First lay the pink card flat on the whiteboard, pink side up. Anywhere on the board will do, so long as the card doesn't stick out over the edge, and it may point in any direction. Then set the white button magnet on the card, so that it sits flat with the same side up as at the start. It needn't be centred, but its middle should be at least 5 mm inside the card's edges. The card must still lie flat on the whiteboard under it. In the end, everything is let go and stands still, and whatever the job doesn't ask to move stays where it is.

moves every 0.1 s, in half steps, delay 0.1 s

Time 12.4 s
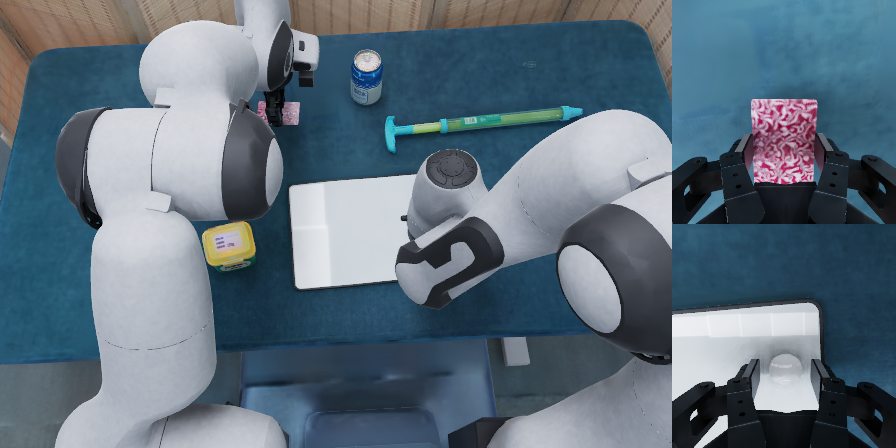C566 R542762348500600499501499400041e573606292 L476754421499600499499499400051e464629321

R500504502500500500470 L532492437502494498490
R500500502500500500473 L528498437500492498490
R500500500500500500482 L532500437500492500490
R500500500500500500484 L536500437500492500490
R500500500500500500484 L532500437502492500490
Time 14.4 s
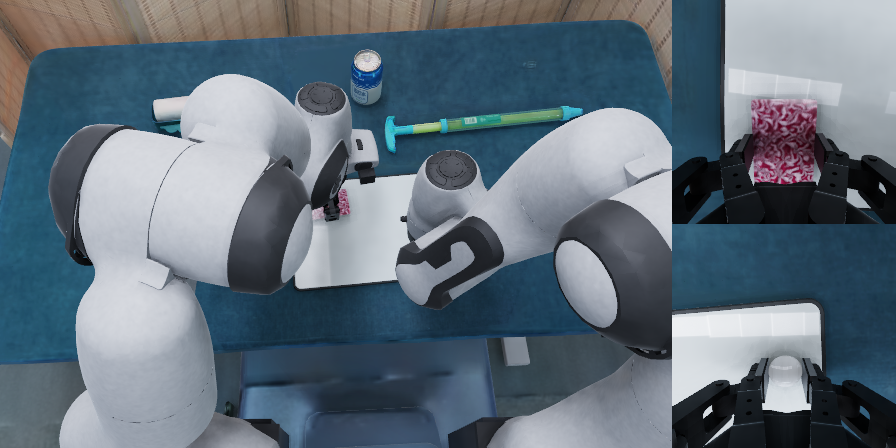C566 R542762348500600499501499400028e573606292 L499762375500600499517499401051e473613303

L506510497
L504504498
L504502500
L504498502
L504498504
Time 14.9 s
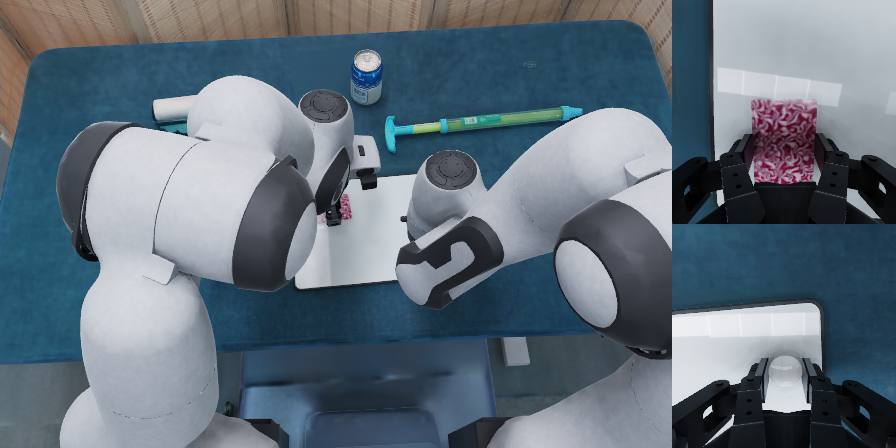C566 R542762348500600499501499400028e573606292 L499763374500600499517499402051e473614304

L504498504
hold
hold
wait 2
L500500500500500500517
L500498500500500500517
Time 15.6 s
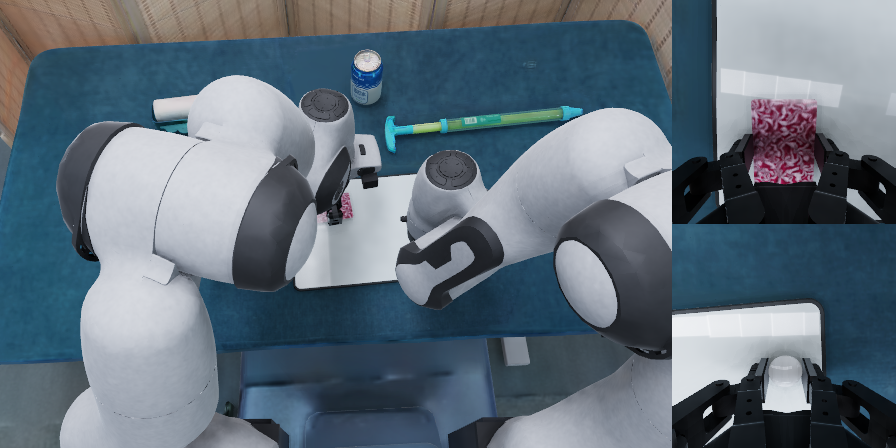C566 R542762348500600499501499400028e573606292 L500763375500600499517499402051e473614303

L498484500500500500517
L496470500500500500509
L482448496
L471436491
L475454491
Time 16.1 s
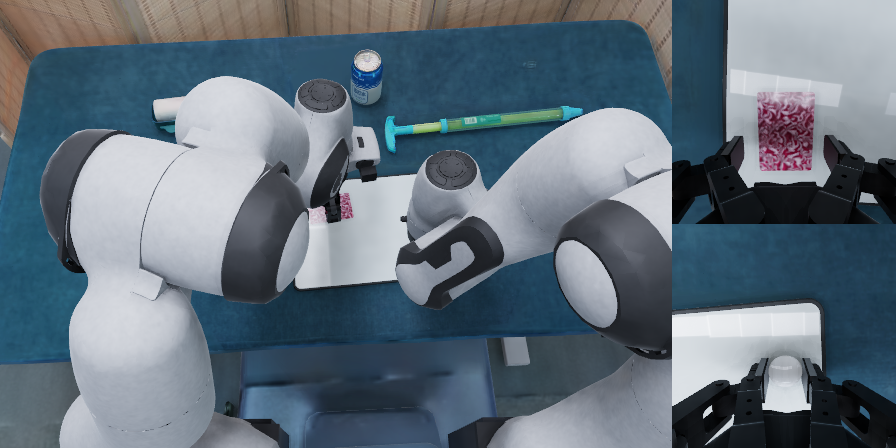C566 R542762348500600499501499400028e573606292 L497755375500600500518499402068e471610298

L469460491500500500516
L461462490500500500516
L455456491500500500514
R494486503 L449454491
R489472507 L451466489
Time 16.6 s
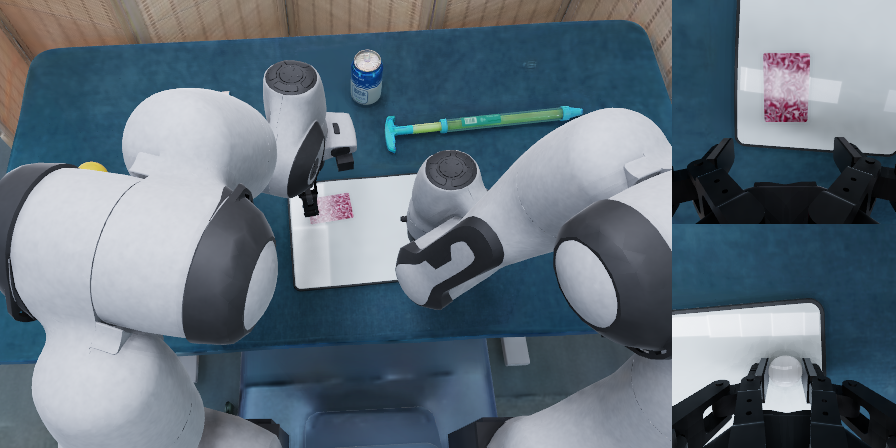C566 R542762348500600499501499400028e572606292 L487744373500600499518499402084e465605288

R487468507 L453472489
R472470517 L449470489
R455476528 L451472489
R444474535 L445474488
R442482532 L443474488
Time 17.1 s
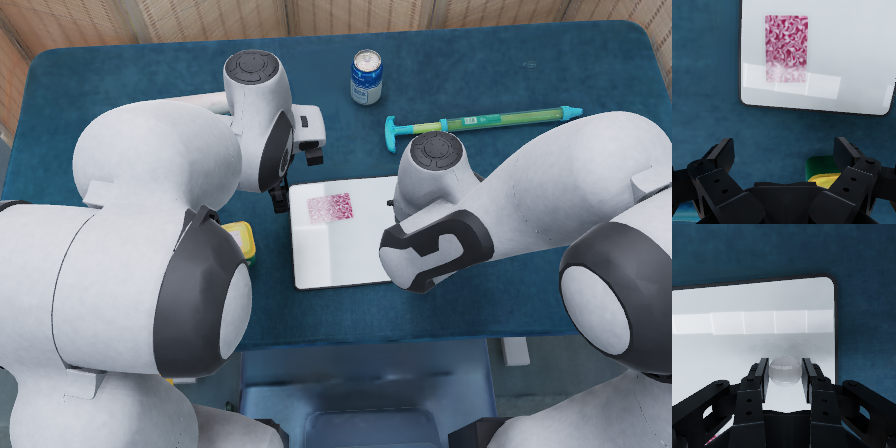C566 R533754354500600499501499400028e571605289 L474737371500600499518499402084e461602280

R444490533 L447476489
R440494538 L445478490
R438498540 L443480490
R440500538 L445482488
R440506538 L447484489
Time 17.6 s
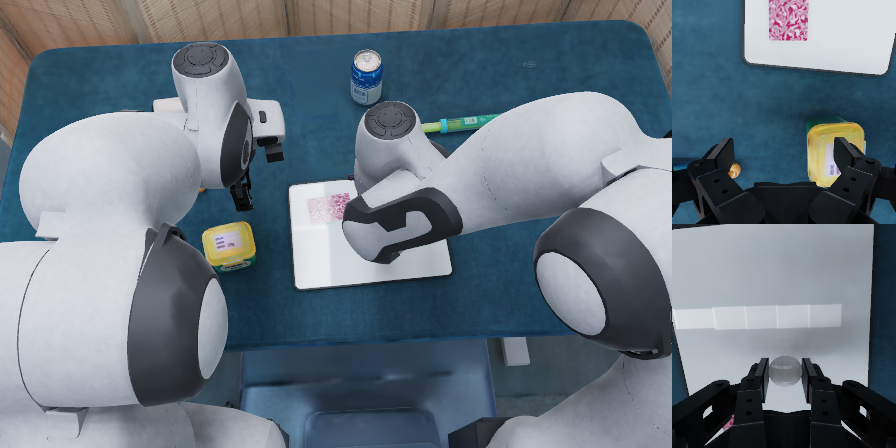C566 R518752363500600499501499400028e567609296 L460732370501600499518499402084e458600274

R442510538 L445486488
R446512537 L449486489
R455514532 L459488490
R465516525 L469492493
R474516519 L473496493
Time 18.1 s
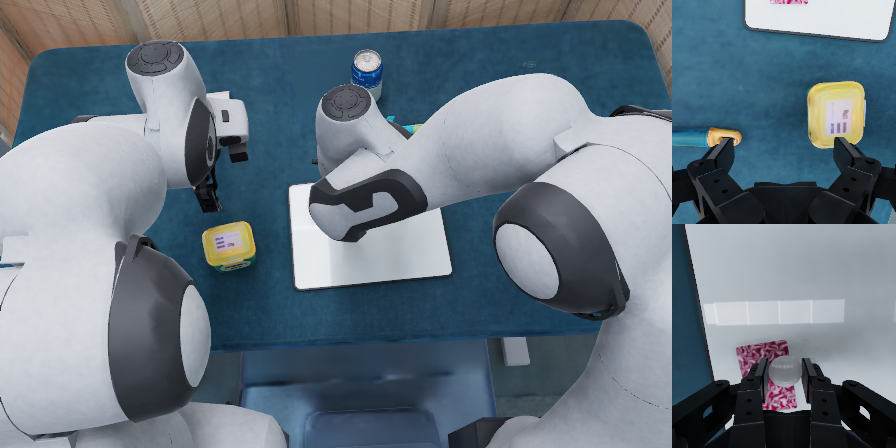C566 R506755371500600499501499400028e562615304 L449729368501600499518499402084e455599270

R478516514 L475496493
R483512512 L481494494
R489506509 L488496495
R493508505 L488498495
R496510504 L488498497
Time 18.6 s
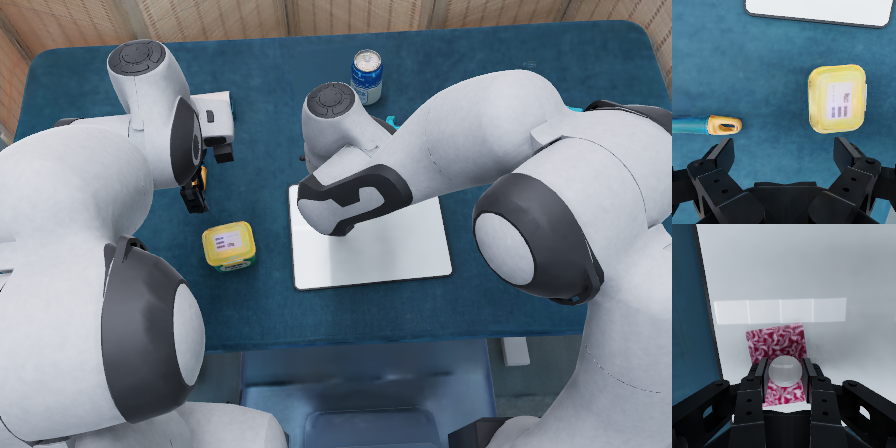C566 R501759374500600499501499400028e559619308 L444728367501600499518499402084e455599269

R496514504 L486498497
R493514505 L486496497
R494514503 L486496495
R496508504 L490498497
L496498498
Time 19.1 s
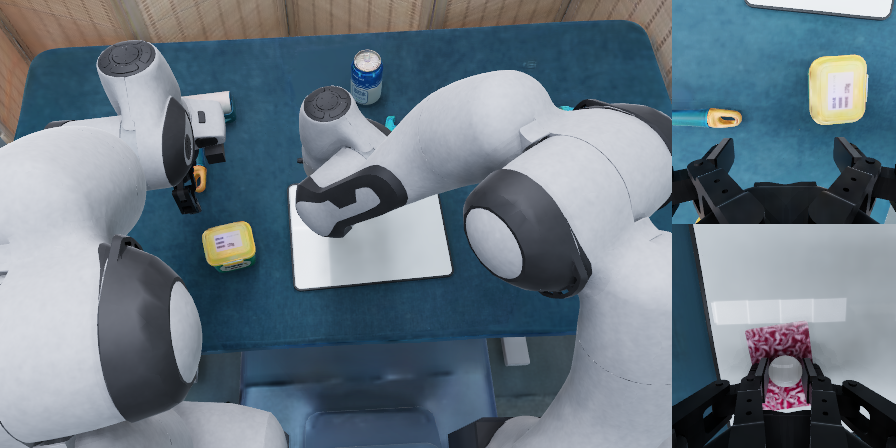C566 R500762375500600499501499400028e558621310 L441728367501600499518499402084e454599269

hold
hold
hold
R500500500500500500520
R500498500500500500520
R500490500500500500524
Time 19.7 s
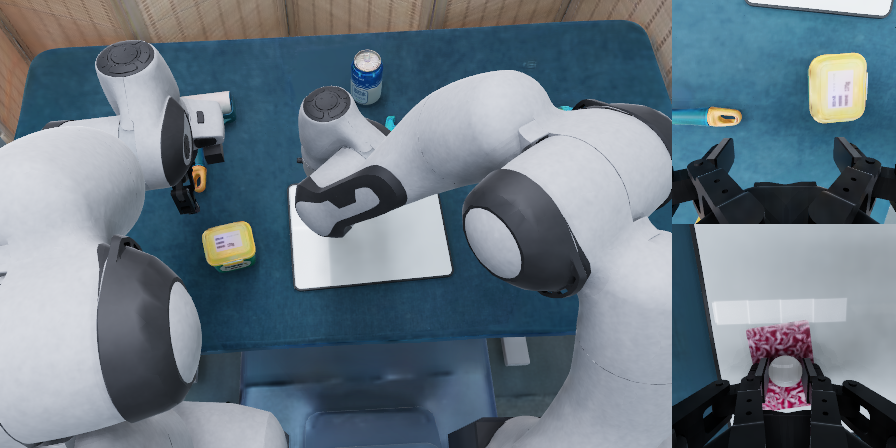C566 R500762375500600499501499400036e558621309 L441728367500600499518499402084e454599269

R500480500500500500516
R500454498500500500515
R500434496498500500508
R503414494498498500531
R503408494498498500525
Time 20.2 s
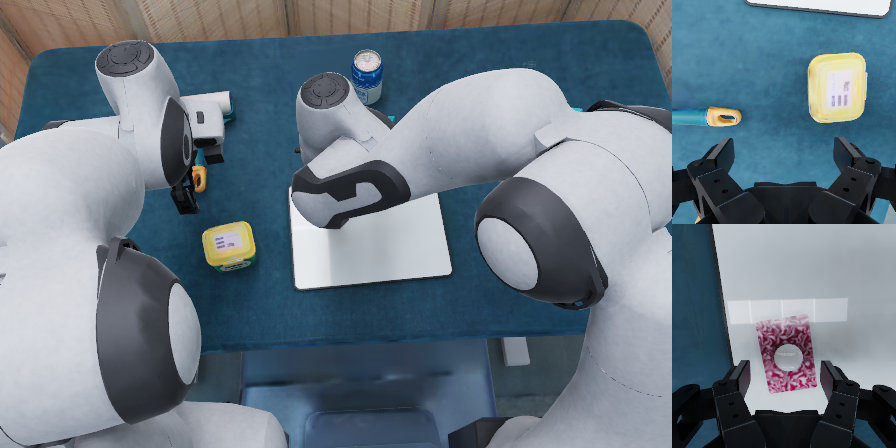C566 R500752376501600499501499400061e560617305 L441727367500600499518499402084e454599269

R503420492498500502522
R501434492498500502513
R503470494
R501492494
R501504494
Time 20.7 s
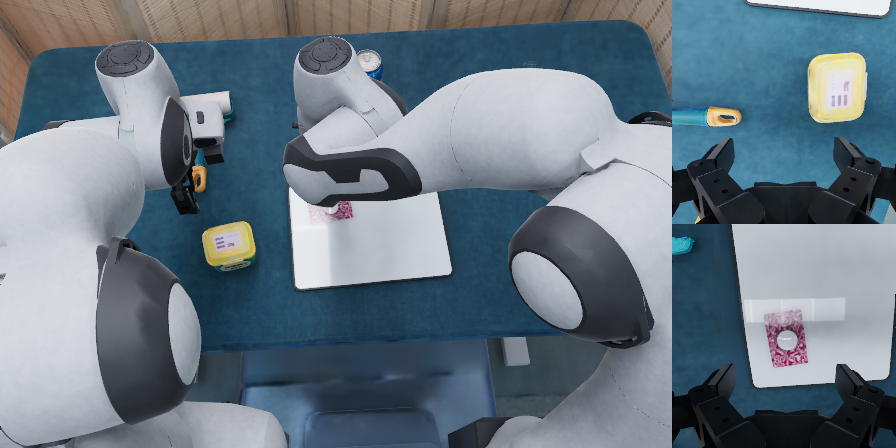C566 R500737375500600499502499400084e563610297 L441727366500600499518499402084e454599268

hold
R500496498
R500498496
hold
hold
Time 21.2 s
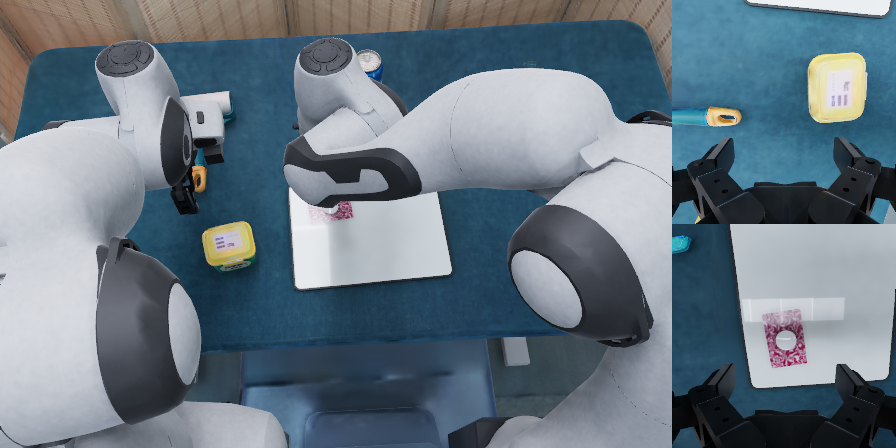C566 R500737375500600499502499400084e563610297 L441727367500600499518499402084e454599268

hold
hold
hold
hold
hold
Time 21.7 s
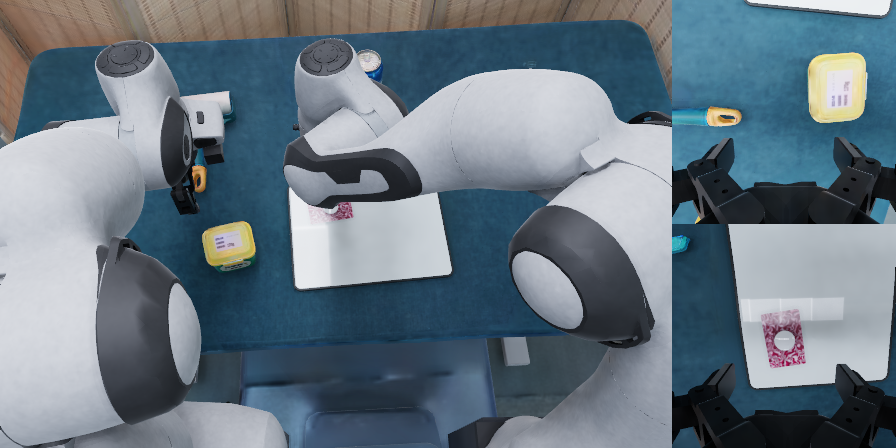C566 R500737375500600499502499400084e564610297 L441727367500600499518499402084e454599268

hold
hold
hold
hold
hold
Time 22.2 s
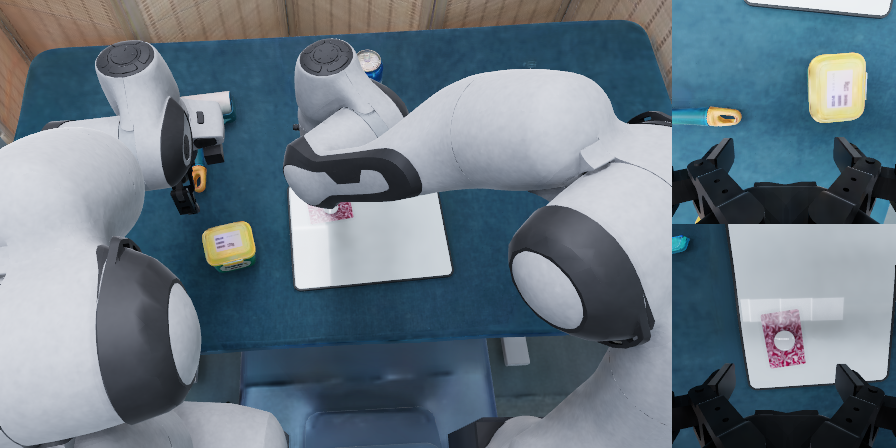C566 R500737375500600499502499400084e564610297 L441727367500600499518499402084e454599268

hold
hold
hold
hold
hold
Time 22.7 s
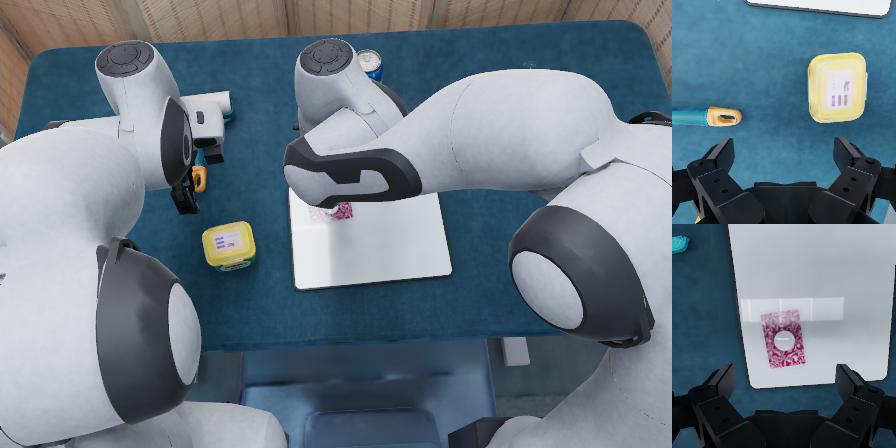C566 R500737375500600499502499400084e564610297 L441727367500600499518499402084e454599268

done
